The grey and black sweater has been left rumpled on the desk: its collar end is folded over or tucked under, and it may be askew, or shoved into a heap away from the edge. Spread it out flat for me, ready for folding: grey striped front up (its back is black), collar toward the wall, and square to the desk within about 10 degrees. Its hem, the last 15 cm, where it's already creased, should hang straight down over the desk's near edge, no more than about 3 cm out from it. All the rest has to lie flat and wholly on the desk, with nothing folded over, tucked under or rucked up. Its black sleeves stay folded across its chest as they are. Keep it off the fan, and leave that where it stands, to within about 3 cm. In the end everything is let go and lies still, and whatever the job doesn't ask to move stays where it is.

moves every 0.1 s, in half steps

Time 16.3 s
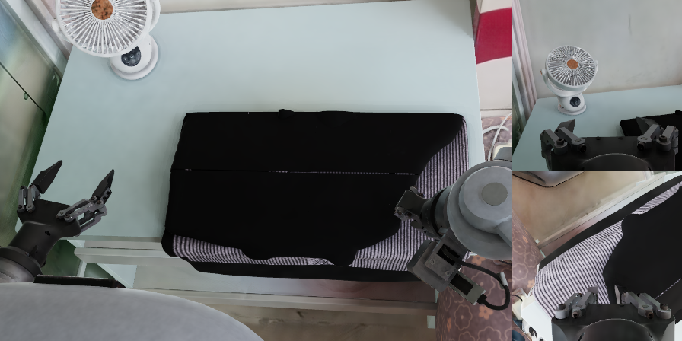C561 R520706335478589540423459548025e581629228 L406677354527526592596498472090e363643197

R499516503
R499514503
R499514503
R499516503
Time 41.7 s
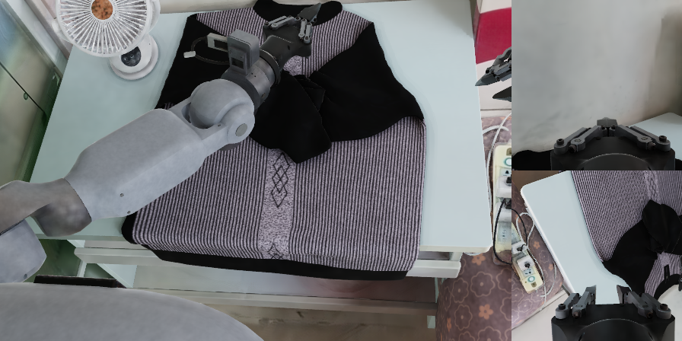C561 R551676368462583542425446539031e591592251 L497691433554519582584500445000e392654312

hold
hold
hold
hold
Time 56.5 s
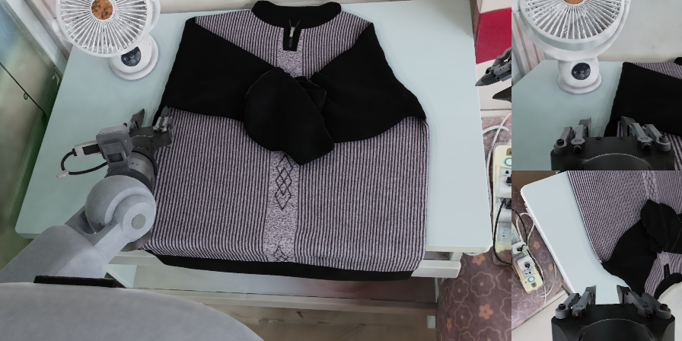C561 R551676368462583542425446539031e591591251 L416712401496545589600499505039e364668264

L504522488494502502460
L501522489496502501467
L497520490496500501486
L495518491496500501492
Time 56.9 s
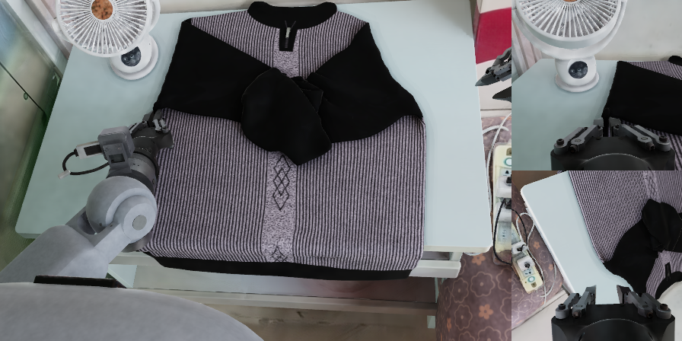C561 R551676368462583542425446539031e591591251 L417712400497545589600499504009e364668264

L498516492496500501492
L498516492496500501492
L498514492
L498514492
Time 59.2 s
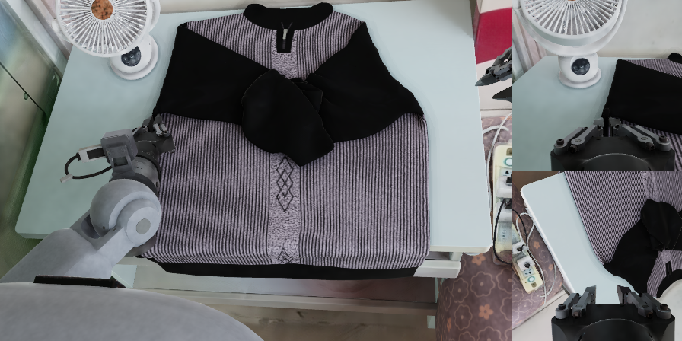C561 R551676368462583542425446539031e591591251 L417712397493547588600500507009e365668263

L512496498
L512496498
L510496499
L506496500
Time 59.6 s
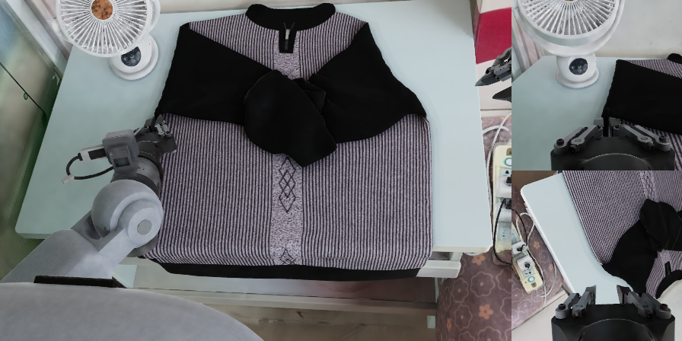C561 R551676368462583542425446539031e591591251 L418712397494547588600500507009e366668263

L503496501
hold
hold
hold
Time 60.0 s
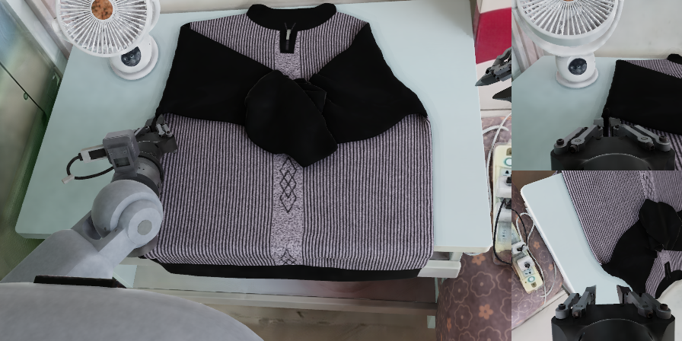C561 R551676368462583542425446539031e591591251 L419712397494547588600500506009e366668263

hold
hold
hold
hold
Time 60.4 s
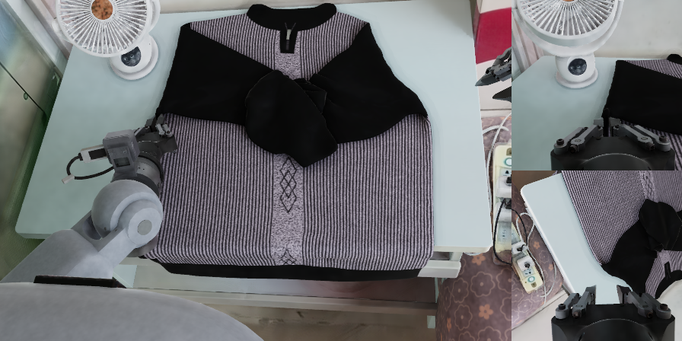C561 R551676368462583542425446539031e591591251 L419712397495547588600500506009e366668263

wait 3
L500496500502498499527
L500492500503498501527
L498484494504498501522
L497480490507498502508
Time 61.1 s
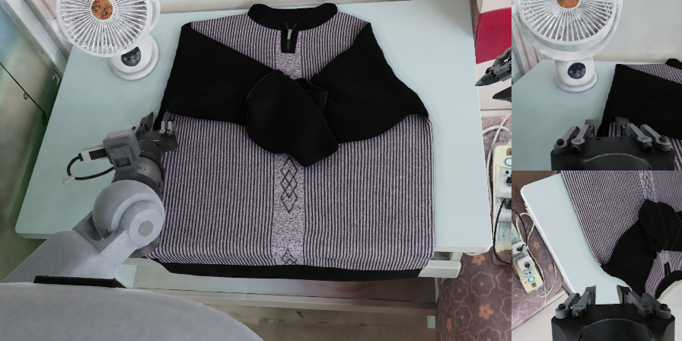C561 R551676368462583542425446539031e591591251 L420710397494544589600499507030e366668262

L492464482511498503505
L492450475513496502500
L491436465515494501500
L494430456517494501500
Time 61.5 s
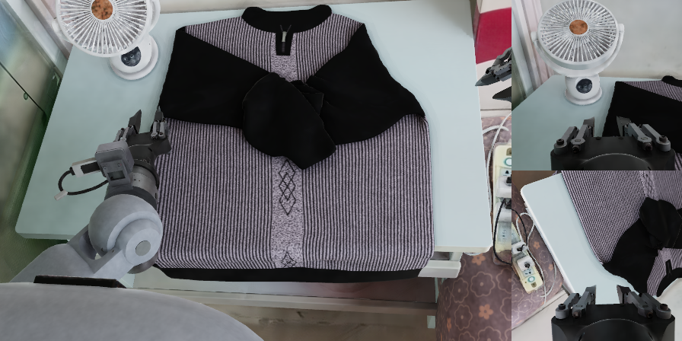C561 R551676368462583542425446539031e591591251 L418699391491535593600500510034e363668257

L495428445517494501500
L493426441515492501500
L496454463509496501500
L500486487
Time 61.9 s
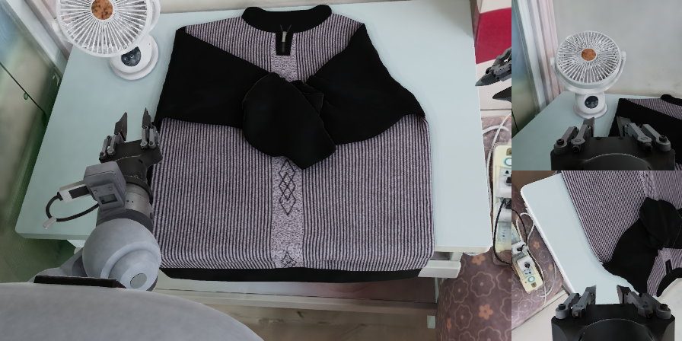C561 R551676368462583542425446539031e591591251 L417688382487528595599500513034e361667251

L496500499
hold
hold
hold
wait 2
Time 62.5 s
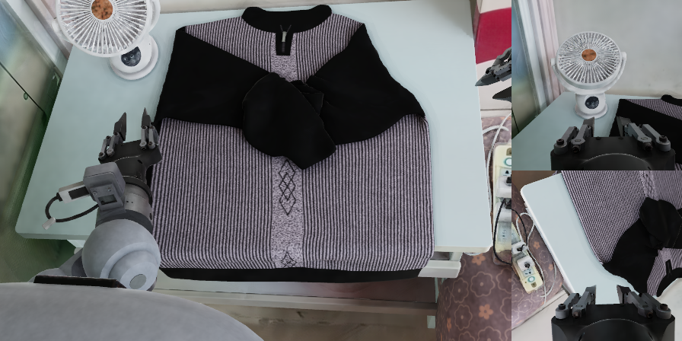C561 R551676368462583542425446539031e591591251 L417688382487527595599500513034e361667251

L496528512493500498511
L495556525484500497511
L494540525489500499508
L494538527489500499500
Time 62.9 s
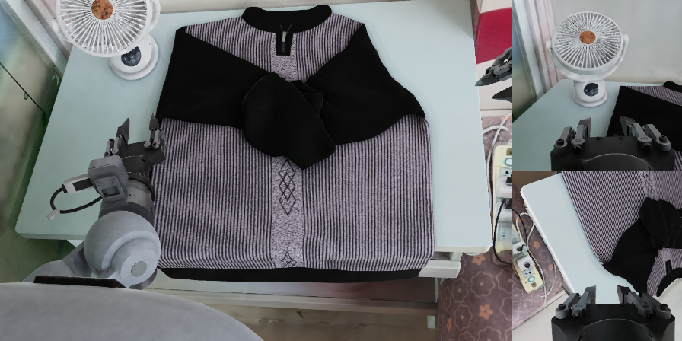C561 R551676368462583542425446539031e591591251 L417697385488535593599500512044e362667253

L496552527485500499500
L494538525489500499500
L497532522493500498500
L498534520493500498500
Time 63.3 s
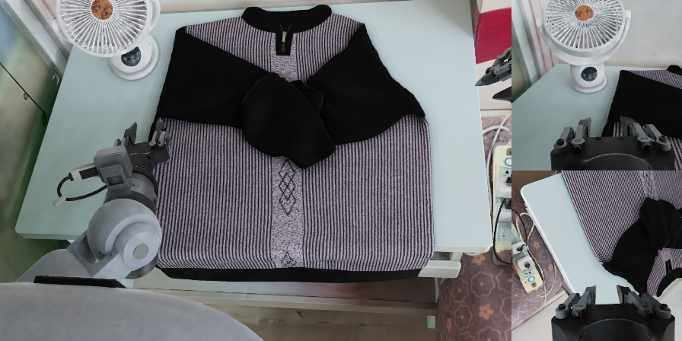C561 R551676368462583542425446539031e591591251 L416706389489543590599500512044e364668256

L497532518493500498500
L497522516
L498516513497500499500
L499514511
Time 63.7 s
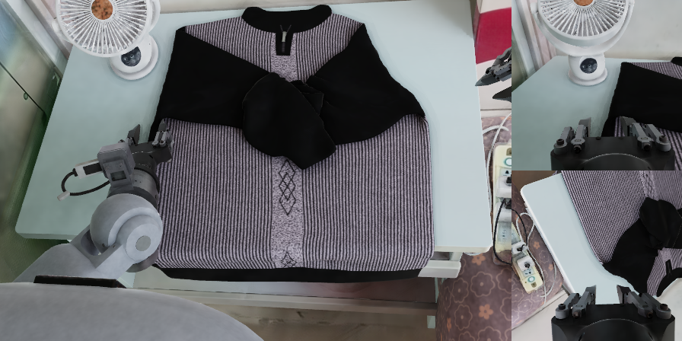C561 R551676368462583542425446539031e591591251 L416710392490545589599500512044e365668258

L501516508
L502518506
L501522504496500499500
L503526501
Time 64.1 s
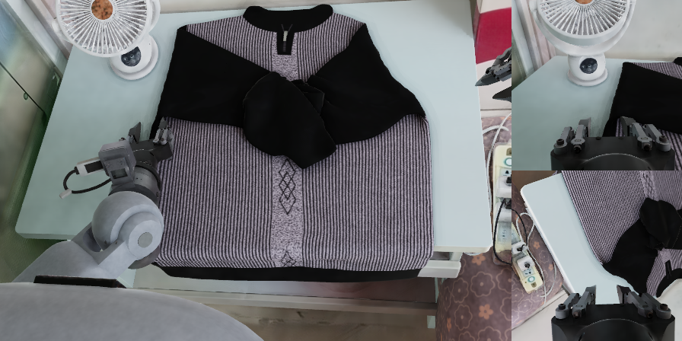C561 R551676368462583542425446539031e591591251 L415711394490544589599499512044e366669259

L502526499
L501524497
L501522496
L502522493
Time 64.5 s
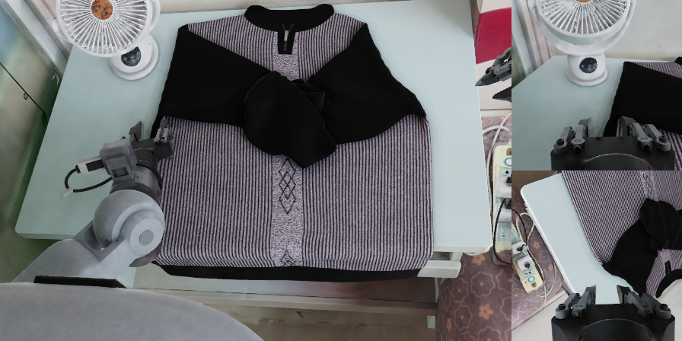C561 R551676368462583542425446539031e591591251 L415712394490544589599499512044e366669260

L502520493
L502520493
L502520493
L502520493
L502520493
L502520493
L502520493
L502520493
L502520493
L502520493
L502520493494502502460
L502520493494502502460
L499520492494500502466
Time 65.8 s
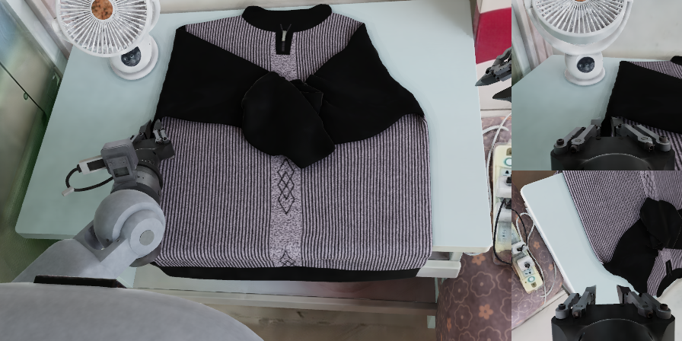C561 R551676368462583542425446539031e591591251 L416712394491545589599499511011e366669260

L496518493496498501485
L496518493496498501493
L496516493496500501493
L496514495496500501493
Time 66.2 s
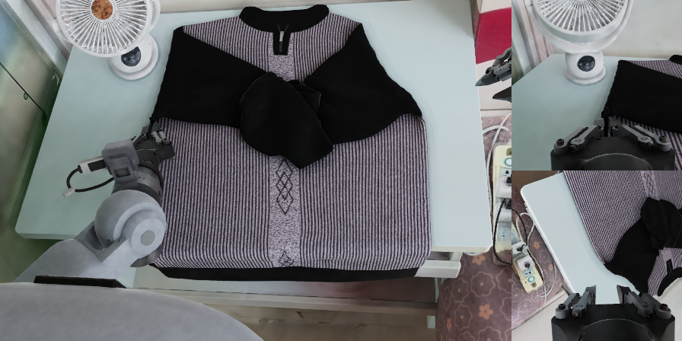C561 R551676368462583542425446539031e591591251 L416713394490545589599499511007e366669260

L496514495
L496514495
L496514495
L496514495
L496514495
L496514495
L496514495
L496514495
L496514495
L496514495
L496514495
L496514495
L496514495
L501508504496502501493
L504502511496504501493
L508496518498506501493
L509492522499506498493
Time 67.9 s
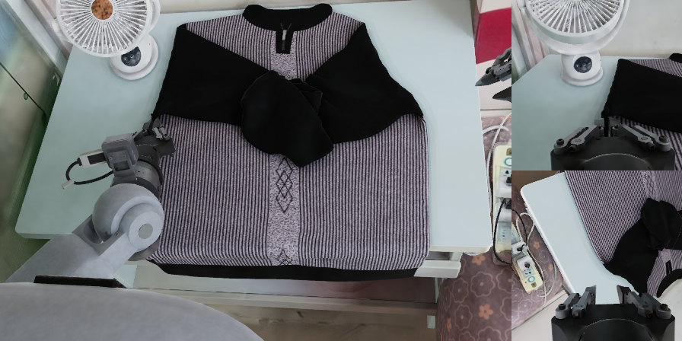C561 R551676368462583542425446539031e591591251 L417712396492546588600500509007e366669262

L507494515
L502496508
L501496504
L501496504
L501496502
L501496502
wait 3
L501498502500500500523
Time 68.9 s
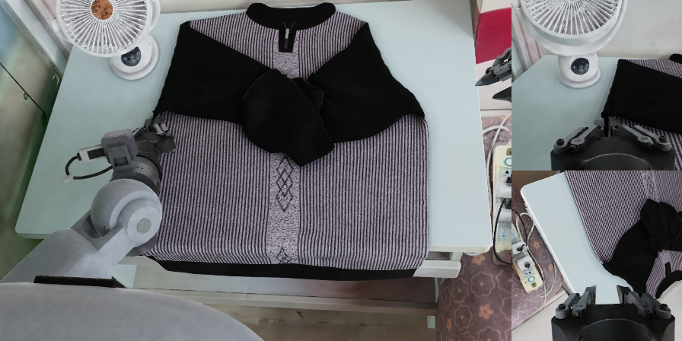C561 R551676368462583542425446539031e591591251 L418712397494547588600499508009e366668263

L501498502500500500523
L500498500500500500520
L501502497500500500507
hold
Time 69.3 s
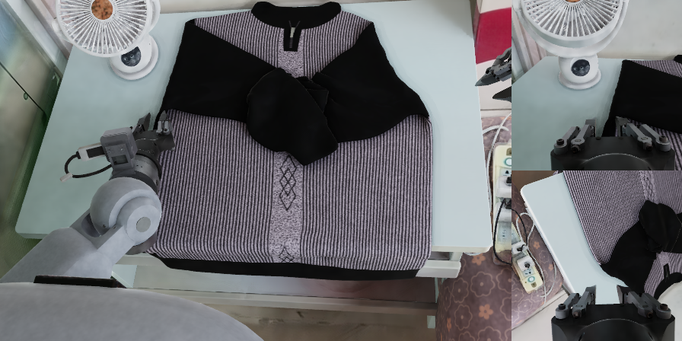C561 R551676368462583542425446539031e591591251 L417712398493547588600499508029e366668263

hold
hold
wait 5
L499502496
L498502494
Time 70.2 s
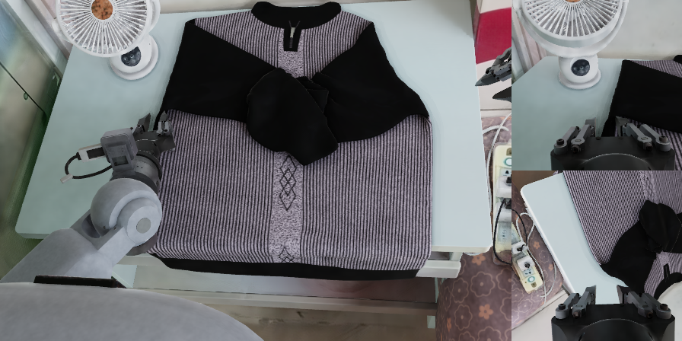C561 R551676368462583542425446539031e591591251 L418712398493546588600499508029e366668263

L498500492
L498500492
L498484494
L497466497503498501500
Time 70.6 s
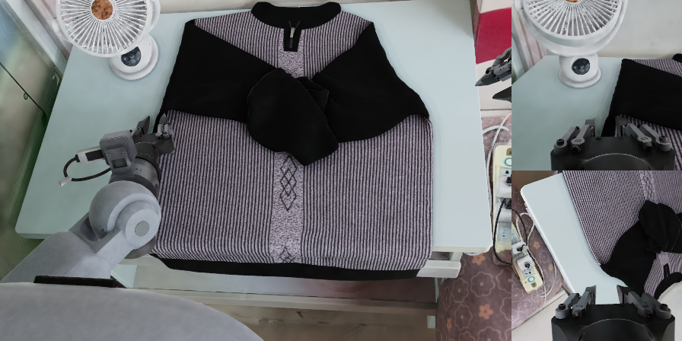C561 R551676368462583542425446539031e591591251 L418711396493547588600500508029e365668262

L497448499506498500500
L496438501509496501500
L493430479513492502500
L495424458520490502500
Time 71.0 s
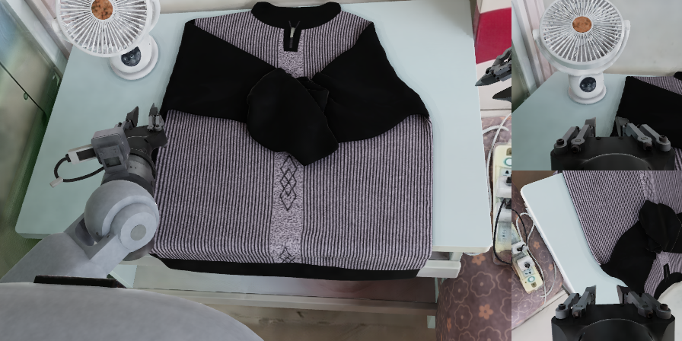C561 R551676368462583542425446539031e591591251 L416699393488540591599501512029e365668259

L499426439521490501500
L498428431521490501500
L501456458513494500500
L504486486
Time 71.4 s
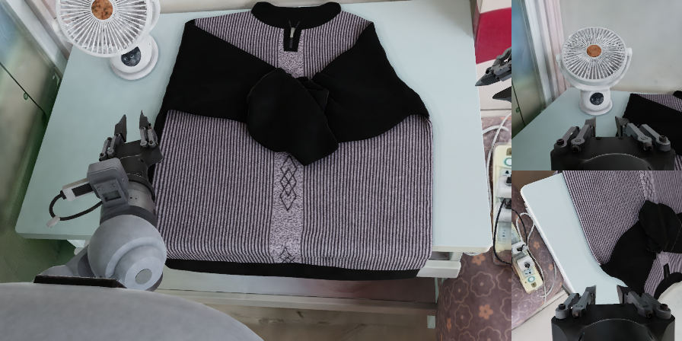C561 R551676368462583542425446539031e591591251 L416689382483530594598501518029e364668251

L497492503
L497490505
L497490505
L497492503
L499494503
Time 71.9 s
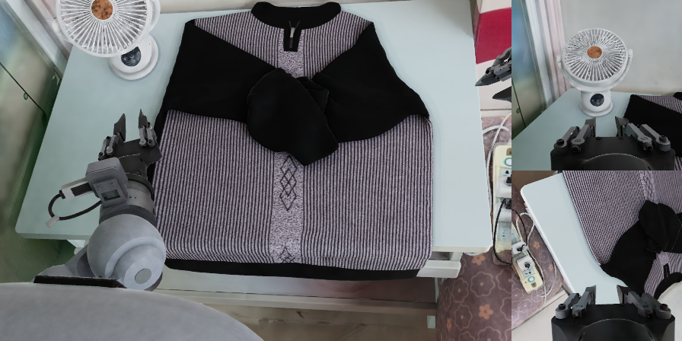C561 R551676368462583542425446539031e591591251 L416688382483529594598500518029e364668251

L499496503
hold
hold
hold
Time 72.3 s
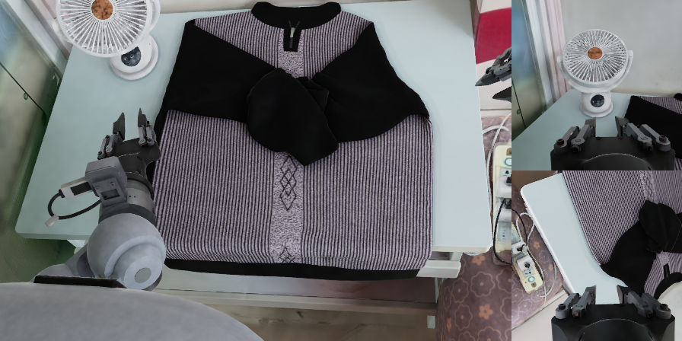C561 R551676368462583542425446539031e591591251 L416688383483529594598500518029e364668252

hold
hold
hold
hold
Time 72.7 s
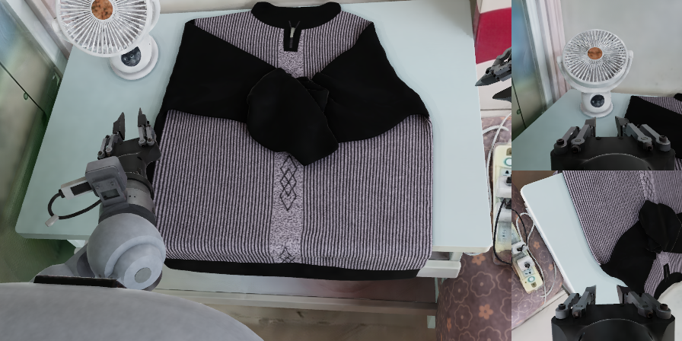C561 R551676368462583542425446539031e591591251 L416688383483529594598500518029e364668252

hold
hold
hold
hold
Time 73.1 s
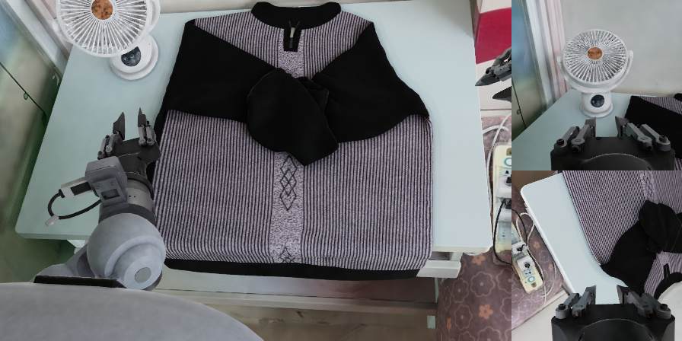C561 R551676368462583542425446539031e591591251 L416688383483529594598500518029e364668252

hold
hold
hold
hold
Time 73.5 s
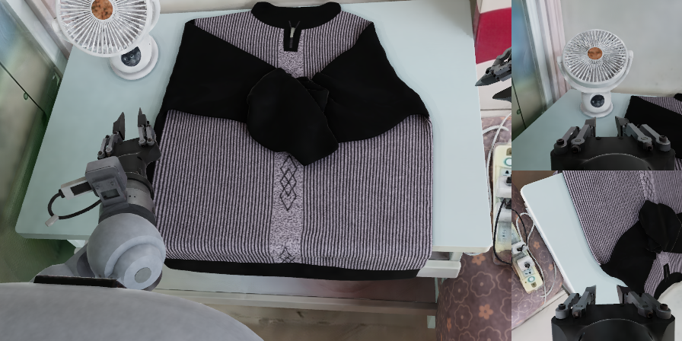C561 R551676368462583542425446539031e591591251 L416688383483529594598500518029e364668252

done
